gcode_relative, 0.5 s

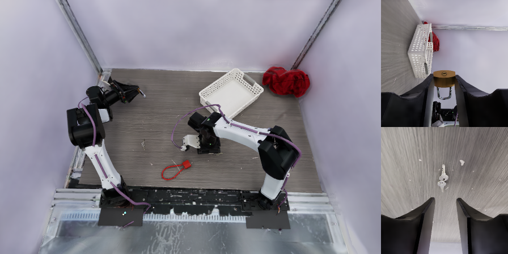R 223 -90 59, 1 1 -100, 99 12 1, 34. L 485 286 157, 69 -72 -1, 2 1 100, 30. Camera -138 22 933, 48 0 -88, 1 -100 1

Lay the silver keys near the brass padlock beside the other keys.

T1 G91 G1 X1.3 Y3.6 Z-13.7 A0.4 B-0.7 C-0.3 S34.1
T2 G91 G1 X0.0 Y0.0 Z0.0 A0.0 B0.0 C0.0 S0.0
